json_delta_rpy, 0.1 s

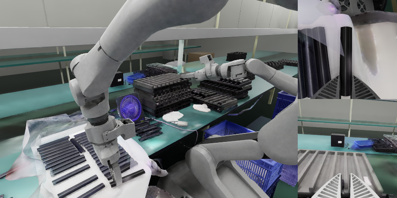R 609 -96 218, 96 -2 -29, -1 -100 6, 14. L 336 560 16, -2 -15 -99, -99 14 0, 19. Camera -94 782 490, 71 -60 -36, -64 -77 0

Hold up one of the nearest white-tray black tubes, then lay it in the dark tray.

{"right": {"grip": 0.21}, "left": {"grip": 0.11}}
